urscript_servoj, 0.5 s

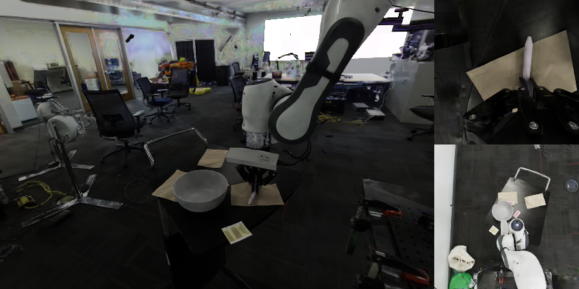R joints -10 25 7 -131 -11 155 96, 526 -13 27, -1 0 -100, 100 0 -1, 9. Camera 378 542 455, 41 -81 -42, -90 -43 -4
servoj([-0.1732, 0.4366, 0.1299, -2.2859, -0.1936, 2.7131, 1.6730])
rq_move(228)

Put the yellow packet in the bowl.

servoj([-0.1854, 0.3522, 0.1667, -2.3018, -0.1714, 2.6465, 1.6363])
rq_move(55)
